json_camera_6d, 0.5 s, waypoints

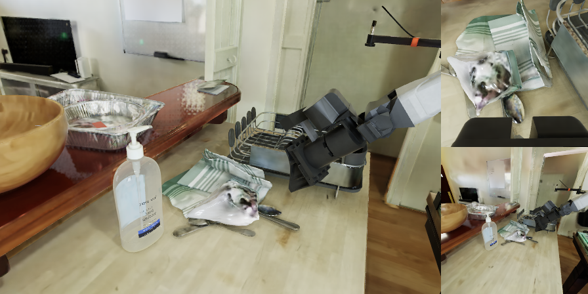R 170 96 663, -54 44 72, 66 -31 68, 0. Camera 474, 4 -90 -44
{"arm": {"position": [0.170, 0.096, 0.663], "rotation": [-0.518, -0.847, 0.123, 0.663, -0.306, 0.684], "gripper": 0.000}}

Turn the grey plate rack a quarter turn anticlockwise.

{"arm": {"position": [0.172, 0.138, 0.675], "rotation": [-0.483, -0.850, 0.209, 0.746, -0.275, 0.606], "gripper": 0.000}}
